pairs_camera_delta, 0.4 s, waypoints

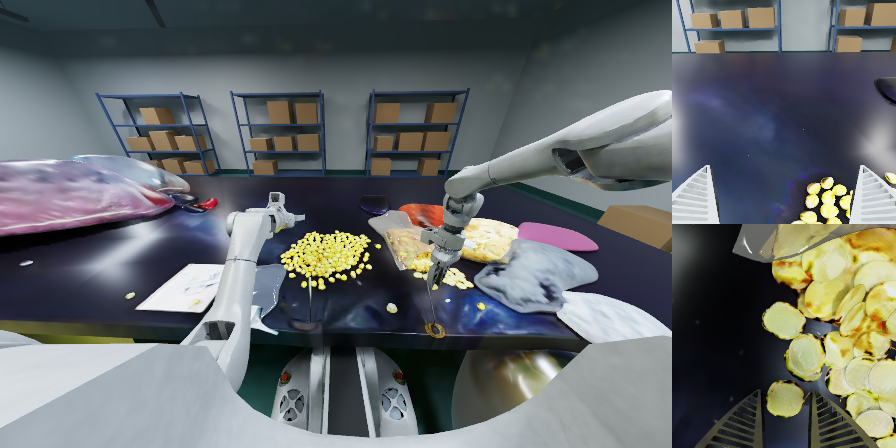R 378 227 722, 1 88 47, 88 -24 42, 39. L -210 -32 851, 0 -9 100, 100 1 0, 119. Base. Camera 566, -1 -88 -48

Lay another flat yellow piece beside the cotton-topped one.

R: position x=-1 y=+2 z=+2 grip=-5 | L: position x=+0 y=+0 z=+0 | base forward=+0 left=+0 turn_left=+0.0
